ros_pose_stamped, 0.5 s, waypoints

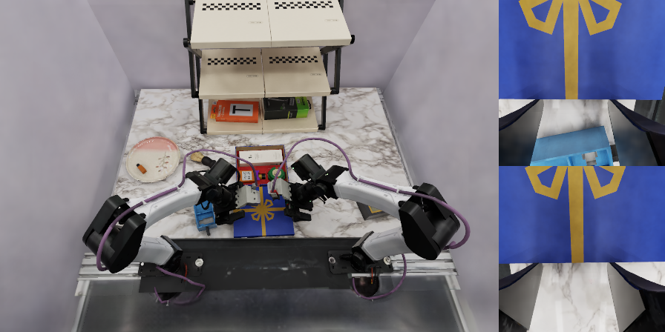R 171 -100 38, -4 50 -87, 100 2 -3, 69. L 164 112 38, -1 -50 -87, -100 -5 4, 70. Camera -179 54 929, 51 -1 -86, -1 -100 0
right_pose: {position: {x: 0.1707, y: -0.1002, z: 0.0382}, orientation: {x: -0.677, y: -0.689, z: -0.171, w: 0.194}}
right_gripper: {position: 0.0691}
left_pose: {position: {x: 0.1636, y: 0.1119, z: 0.0379}, orientation: {x: 0.704, y: -0.661, z: 0.175, w: 0.191}}
left_gripper: {position: 0.0696}

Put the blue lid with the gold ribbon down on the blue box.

right_pose: {position: {x: 0.2316, y: -0.0830, z: 0.0992}, orientation: {x: -0.645, y: -0.706, z: -0.209, w: 0.204}}
right_gripper: {position: 0.0699}
left_pose: {position: {x: 0.2274, y: 0.0947, z: 0.0976}, orientation: {x: 0.663, y: -0.678, z: 0.234, w: 0.214}}
